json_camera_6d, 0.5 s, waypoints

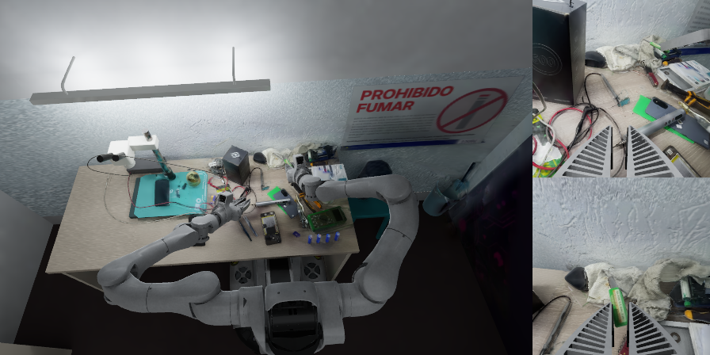R 117 -59 1496, -19 -30 94, 97 -19 14, 18. L -94 109 1438, 46 -26 85, 88 23 -41, 18. Camera 1367, -2 -53 -85
{"right": {"position": [0.117, -0.059, 1.496], "rotation": [-0.137, -0.936, -0.325, 0.972, -0.190, 0.136], "gripper": 0.018}, "left": {"position": [-0.094, 0.109, 1.438], "rotation": [0.088, -0.940, -0.331, 0.881, 0.228, -0.414], "gripper": 0.018}}

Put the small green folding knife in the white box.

{"right": {"position": [0.196, 0.002, 1.523], "rotation": [0.001, -0.952, -0.305, 1.000, 0.008, -0.024], "gripper": 0.015}, "left": {"position": [-0.094, 0.109, 1.438], "rotation": [0.087, -0.940, -0.330, 0.881, 0.227, -0.414], "gripper": 0.018}}
